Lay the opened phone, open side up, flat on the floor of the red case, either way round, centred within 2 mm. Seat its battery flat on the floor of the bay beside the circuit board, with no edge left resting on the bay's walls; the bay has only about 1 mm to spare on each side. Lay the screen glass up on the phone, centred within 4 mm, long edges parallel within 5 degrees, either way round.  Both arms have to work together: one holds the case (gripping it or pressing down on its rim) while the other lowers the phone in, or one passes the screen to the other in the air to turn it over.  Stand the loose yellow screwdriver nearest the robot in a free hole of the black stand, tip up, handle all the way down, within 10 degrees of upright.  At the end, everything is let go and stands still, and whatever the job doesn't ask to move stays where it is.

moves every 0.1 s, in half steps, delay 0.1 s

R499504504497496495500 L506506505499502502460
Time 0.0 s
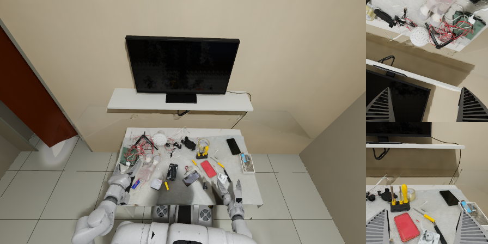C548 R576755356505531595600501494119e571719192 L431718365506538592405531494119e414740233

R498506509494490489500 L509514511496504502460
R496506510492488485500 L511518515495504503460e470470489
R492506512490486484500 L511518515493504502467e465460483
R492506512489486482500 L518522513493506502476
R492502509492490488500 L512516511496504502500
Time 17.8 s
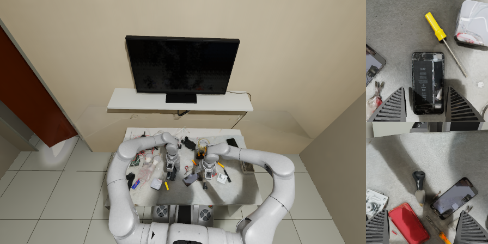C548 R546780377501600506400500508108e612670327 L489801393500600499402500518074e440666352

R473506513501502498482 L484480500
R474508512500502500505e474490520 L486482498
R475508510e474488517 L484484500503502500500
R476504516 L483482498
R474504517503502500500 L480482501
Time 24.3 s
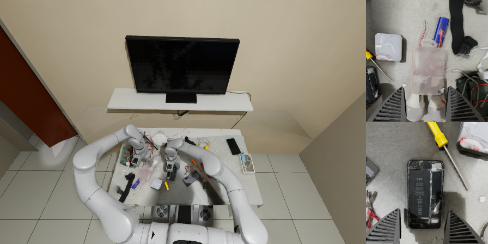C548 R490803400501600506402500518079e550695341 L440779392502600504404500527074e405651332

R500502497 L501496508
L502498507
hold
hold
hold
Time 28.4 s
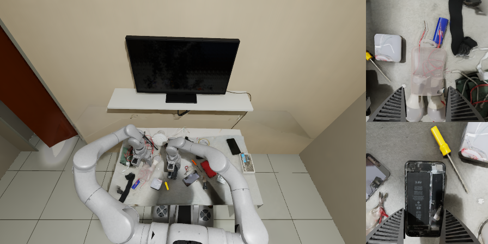C548 R493797397502600505401501517064e555688344 L440779393501600505404500527074e406650332

R499494502
R497494503
R497494503
R499496502
hold
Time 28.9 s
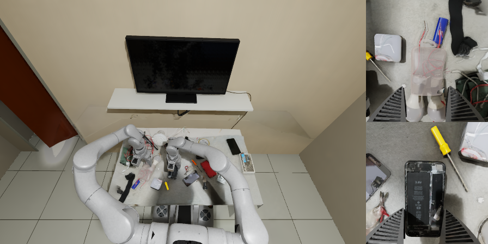C548 R493796397502600505402501517064e556687344 L440779393501600505404500527074e406650332

hold
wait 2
R520498499500492503500
R541498499500486503500
R567498500502478501500
R576500498502474504500
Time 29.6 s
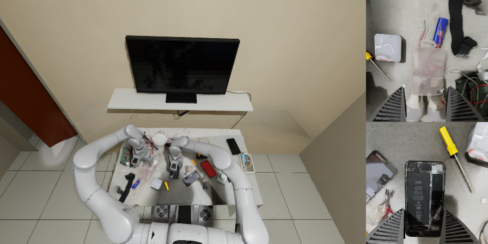C548 R497796397499600506401499511064e562684344 L440779393501600505404500527074e406650332

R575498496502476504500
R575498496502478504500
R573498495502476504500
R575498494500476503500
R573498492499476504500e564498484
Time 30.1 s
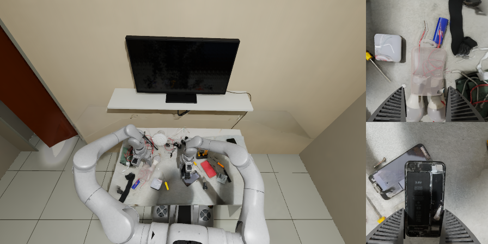C548 R515795397494600508401495489064e579677343 L440779393501600505404500527074e406650332

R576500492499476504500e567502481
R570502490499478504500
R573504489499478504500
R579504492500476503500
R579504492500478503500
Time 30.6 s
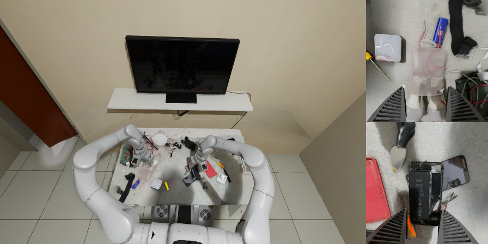C548 R532795398488599508406491468055e593676339 L440779393501600505404500527074e406650332

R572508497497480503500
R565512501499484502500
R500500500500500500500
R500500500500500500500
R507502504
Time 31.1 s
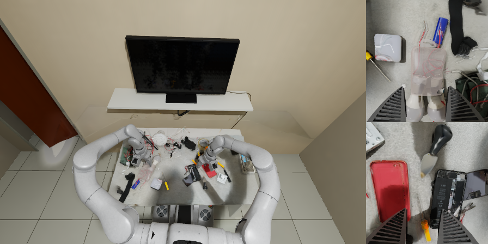C548 R542795399486599507410490457056e600676335 L440779393501600505404500527074e406650332

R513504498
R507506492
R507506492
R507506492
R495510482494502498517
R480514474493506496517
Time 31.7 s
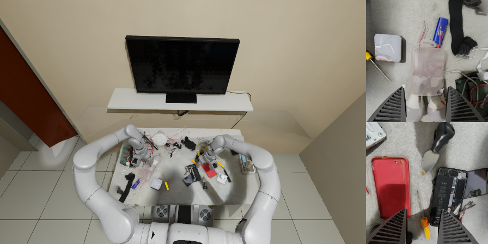C548 R542795400485599508411490456060e600676336 L440779393501600505404500527074e406650332

R473520471493508496509
R473522473495508496500
R476522479495508496500
R479518482494506498500
R485516487
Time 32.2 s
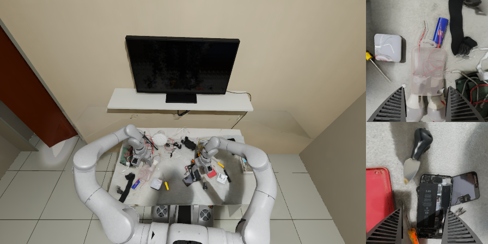C548 R536798393488599503408490463072e596678338 L440779393501600505404500527074e406650332

R489514491498504499500
R492514491
R494514492498502499500
R494514492
R494512492498504499500
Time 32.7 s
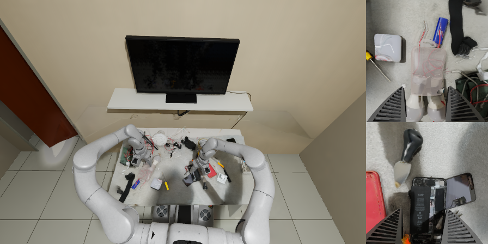C548 R533801391489599502407490465072e594679338 L440779393501600505404500527074e406650332

R495512493
R497510495
R498508496
R500506497
R501506498
